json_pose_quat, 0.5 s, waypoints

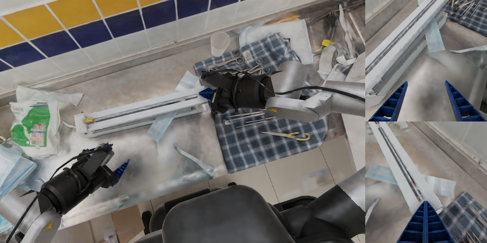R 396 -141 135, 39 55 -74, 82 -57 1, 0. L 293 166 132, 36 -61 -71, -86 -52 0, 67. Camera 194 -9 892, 18 -6 -98, -31 -95 0
{"right": {"position": [0.396, -0.141, 0.135], "rotation": [0.165, -0.825, -0.434, -0.322], "gripper": 0.000}, "left": {"position": [0.293, 0.166, 0.132], "rotation": [0.189, 0.805, -0.454, 0.333], "gripper": 0.067}}

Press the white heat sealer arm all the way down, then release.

{"right": {"position": [0.394, -0.145, 0.102], "rotation": [0.166, -0.827, -0.433, -0.317]}, "left": {"gripper": 0.068}}
